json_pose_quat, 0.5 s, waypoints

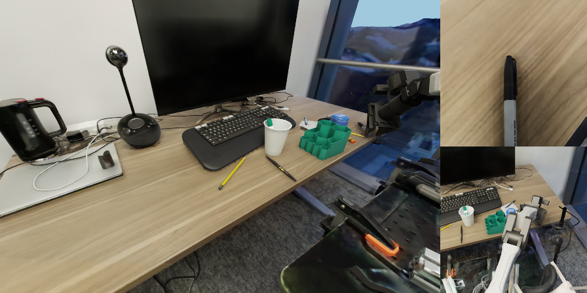R 514 -383 13, 48 -47 -74, -70 -72 0, 37. Camera 261 450 359, 74 -41 -53, -49 -87 -2
{"arm": {"position": [0.514, -0.383, 0.013], "rotation": [0.137, 0.864, -0.349, 0.335], "gripper": 0.037}}

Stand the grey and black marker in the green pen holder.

{"arm": {"position": [0.520, -0.386, 0.012], "rotation": [0.136, 0.866, -0.336, 0.345], "gripper": 0.038}}
